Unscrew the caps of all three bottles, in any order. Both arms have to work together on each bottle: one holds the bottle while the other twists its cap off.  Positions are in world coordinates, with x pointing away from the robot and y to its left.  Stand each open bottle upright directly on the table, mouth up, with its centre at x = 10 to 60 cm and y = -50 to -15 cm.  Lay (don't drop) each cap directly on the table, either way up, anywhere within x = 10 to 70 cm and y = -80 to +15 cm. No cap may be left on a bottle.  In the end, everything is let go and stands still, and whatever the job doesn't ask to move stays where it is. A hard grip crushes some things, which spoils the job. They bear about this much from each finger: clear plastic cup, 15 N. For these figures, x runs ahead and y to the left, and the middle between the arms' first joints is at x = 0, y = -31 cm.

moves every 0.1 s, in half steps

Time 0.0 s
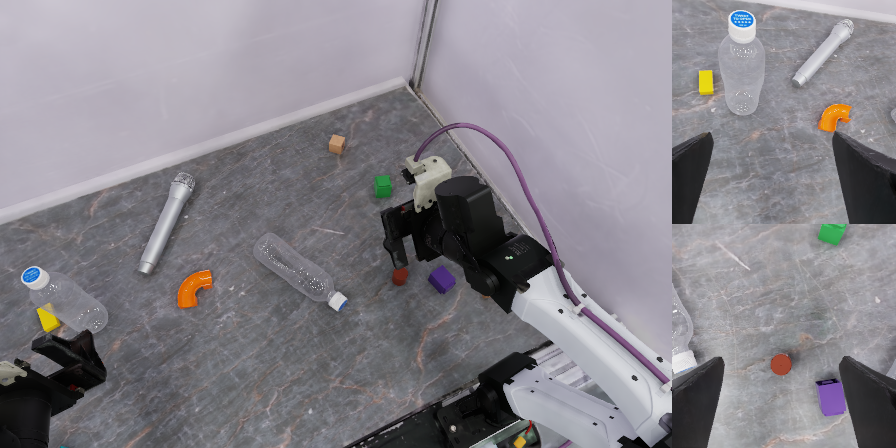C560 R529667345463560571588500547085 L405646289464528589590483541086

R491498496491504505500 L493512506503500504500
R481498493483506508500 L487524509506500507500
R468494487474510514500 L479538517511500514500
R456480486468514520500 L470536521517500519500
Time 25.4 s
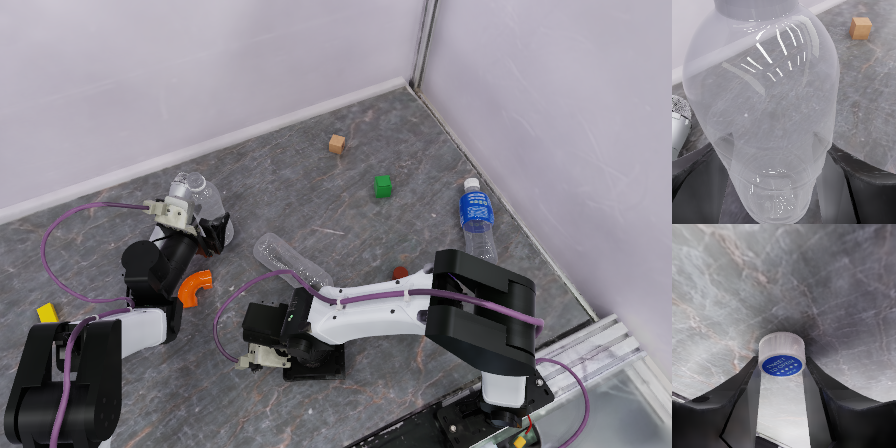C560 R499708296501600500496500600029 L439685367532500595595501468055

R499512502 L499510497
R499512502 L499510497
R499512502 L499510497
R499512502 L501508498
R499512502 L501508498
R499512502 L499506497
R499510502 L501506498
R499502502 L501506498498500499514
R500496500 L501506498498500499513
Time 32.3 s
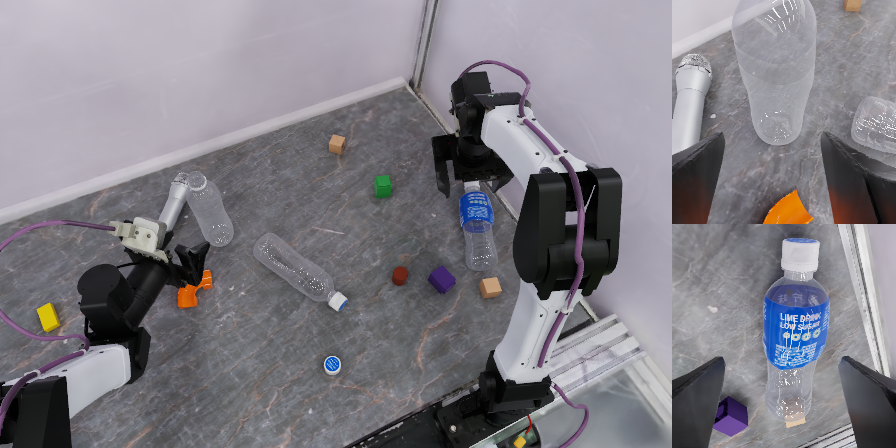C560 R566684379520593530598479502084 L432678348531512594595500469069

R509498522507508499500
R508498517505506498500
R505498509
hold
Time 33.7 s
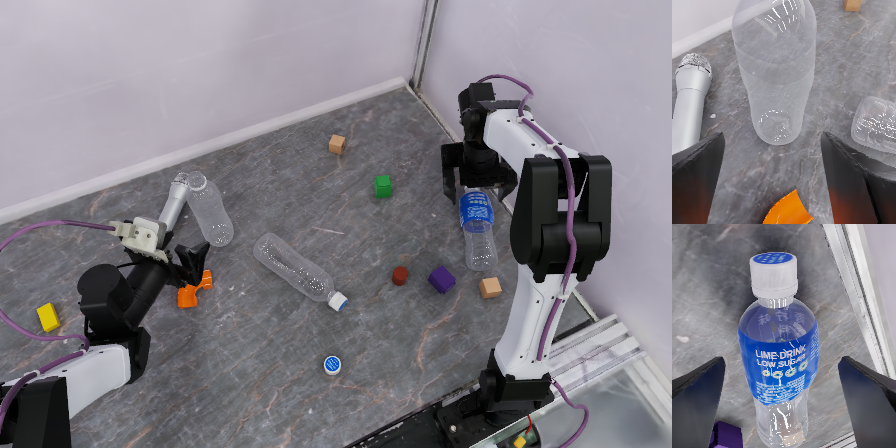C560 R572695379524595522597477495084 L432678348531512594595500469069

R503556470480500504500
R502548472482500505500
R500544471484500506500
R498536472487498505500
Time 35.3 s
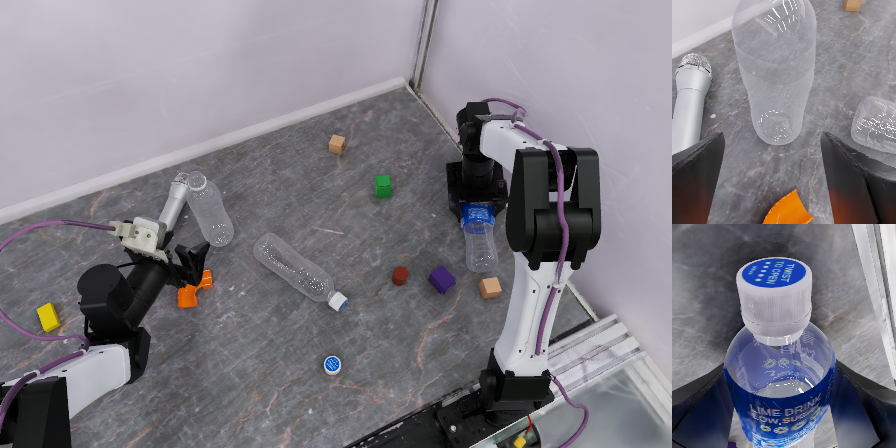C560 R574705375523597511597477496060 L432678348531512594595500469069

R496504489496498505489
R496504489495498502489
R498502490495498502489
R498502490495498502494
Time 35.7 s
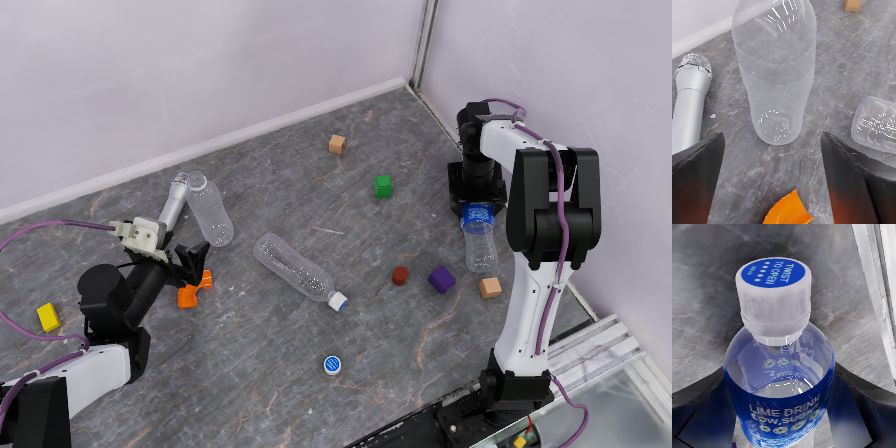C560 R574705375523597511597477496057 L432678348531512594595500469069

R498502490495498502494
R498502490495498502494
R497502492497500501504
R498502495
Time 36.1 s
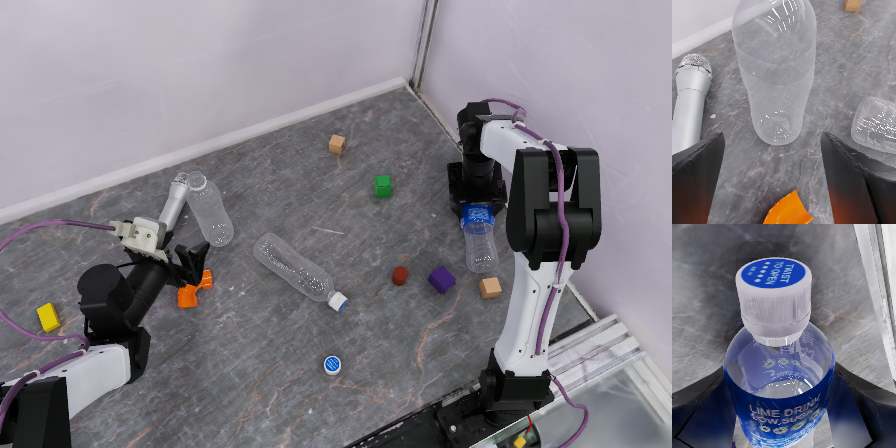C560 R574705375523597511597477496057 L432678348531512594595500469069

R498502495
R498502495
R498502495
R497502496
R497502496
R497480496 L500496496495502502500
R497460496 L500492491490504502500
R492432498502496501500 L501484485486504502500
R486406507507494499500 L503480479483506503500
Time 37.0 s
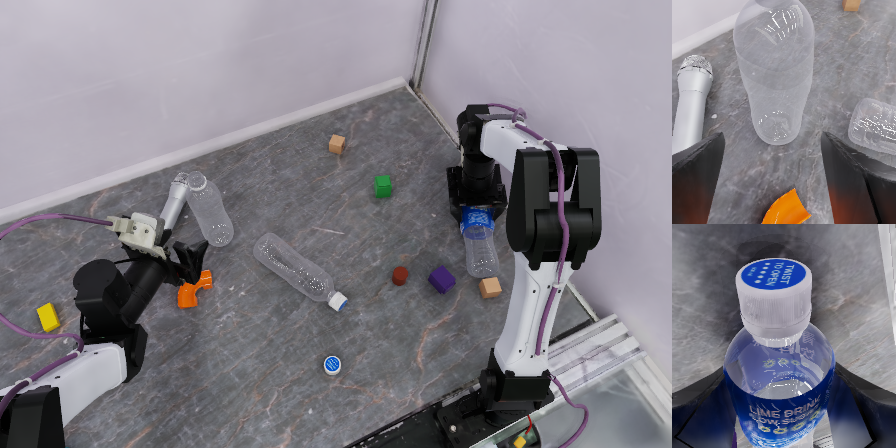C560 R573704371520598504598480498057 L432675347531514594595500469069

R467388524523486493500 L504488473479508503500
R451376539539478492500 L503498470475510502500
R450390541542476491500 L504510473475508502500
R442404535544472490500 L502516472475508502500
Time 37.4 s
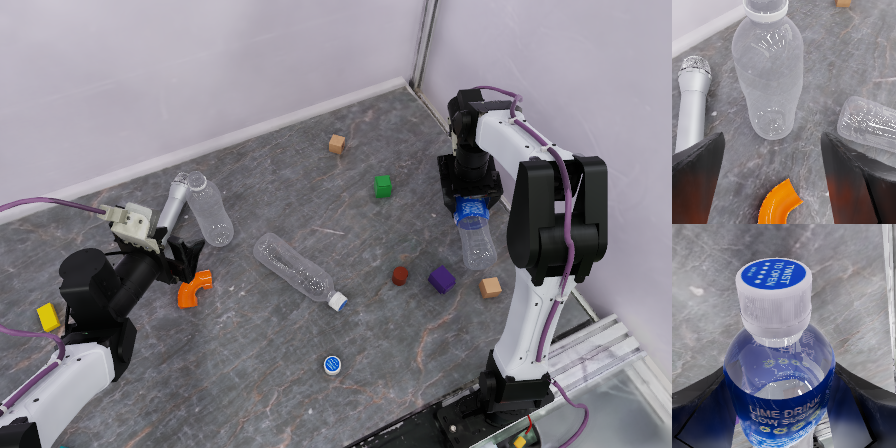C560 R567694372519597512598481504057 L433670345533520592594499467069

R440424529545472488500 L503516470475508502500
R458444529539478487500 L503514475479508501500
R448436535545476488500 L503506475480508500500
R441428541553476490500 L502502472480508500500
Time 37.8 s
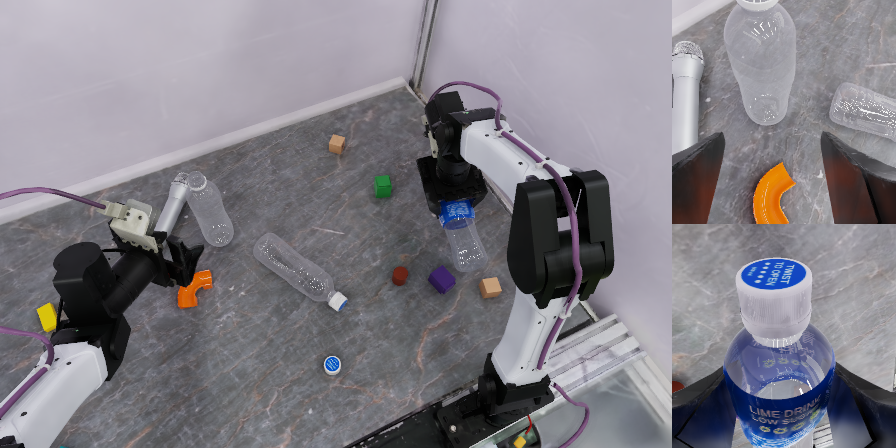C560 R557689369517595525596478517057 L433669342534528590594497465069

R453432540549480490500 L503506475482508500500
R441426536553478492500 L504502473482508500500
R435422540557478496500 L505502471479508501500
R446430534551482495500 L504506473480508500500
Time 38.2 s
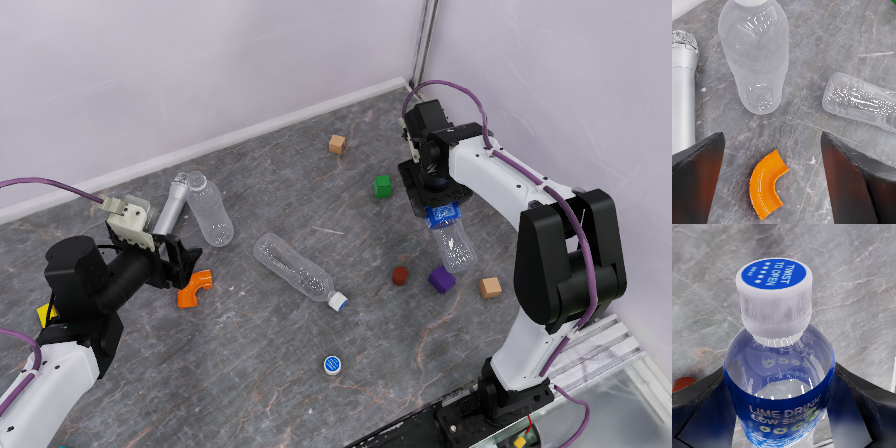C560 R548685368514591539593474526057 L434667339535534587593495464069

R435426529554480499500 L504502469479508501500
R429420533557480500500 L505500465478510501500
R437426530554484499500 L505504467479510501500
R428422526555484501500 L505500467478510501500
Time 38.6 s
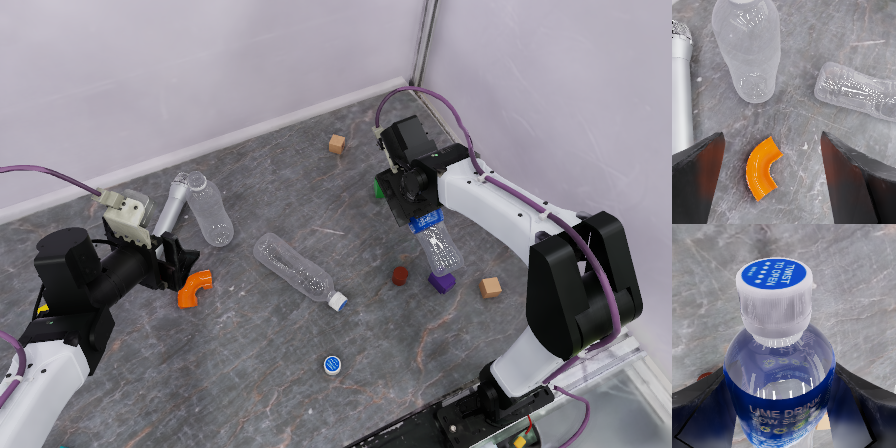C560 R537681365508585552589471535057 L434664336537540584592494462069

R425420524557484505500 L504502462478510501500
R433424521555486506500 L504504464478508499500
R425420513557484507500 L504502462478508499500
R421414514558484508500 L505500461477508498500
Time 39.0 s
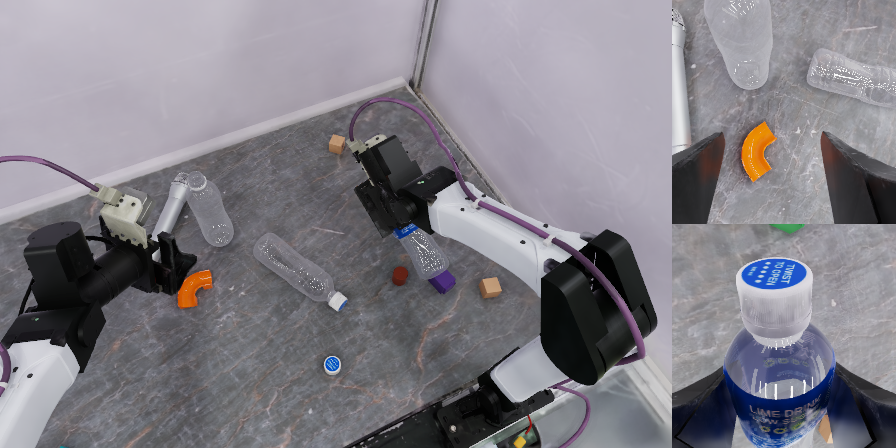C560 R527679361500578563584466542057 L434662333538547580592492461069

R425418513556486508500 L504500464478508499500
R421416507555486510500 L504498462478510499500
R420414505556486513500 L503500460478510499500
R424414502556488513500 L503502461478510499500
